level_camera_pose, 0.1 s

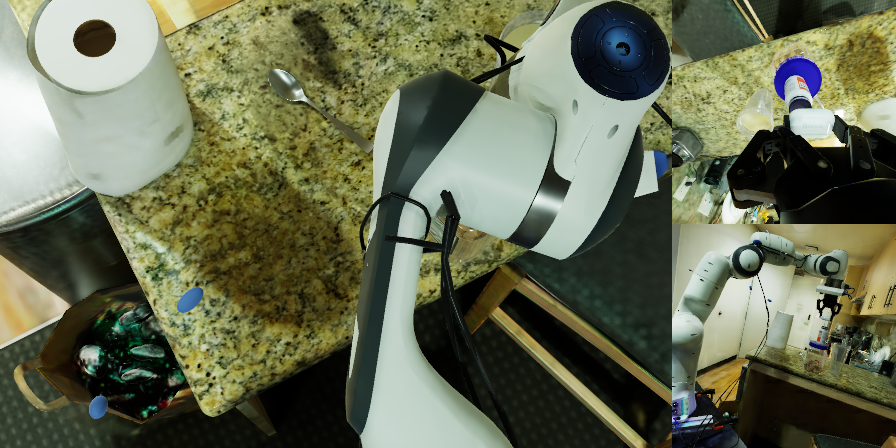R 164 926 358, -8 97 23, -96 -1 -26, 60. Camera 1252, 0 96 27, 100 0 0
R541731340492597523404499474060

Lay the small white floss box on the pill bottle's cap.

R543732342494597524403500475019
